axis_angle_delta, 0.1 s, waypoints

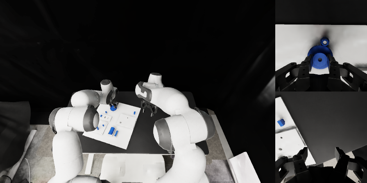R 481 -136 169, -34 15 -93, -56 -83 6, 60. L 633 163 44, 0 0 -100, -33 -94 0, 31. Camera -62 -61 1132, 62 0 -79, -3 -100 -2

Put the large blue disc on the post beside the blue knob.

right position: 0.0 0.0 0.0; rotation: -0.29 0.06 -0.96 0.8; gripper: 6.0
left position: 0.1 0.1 -0.6; rotation: 0.39 -0.41 -0.83 0.7; gripper: 0.0
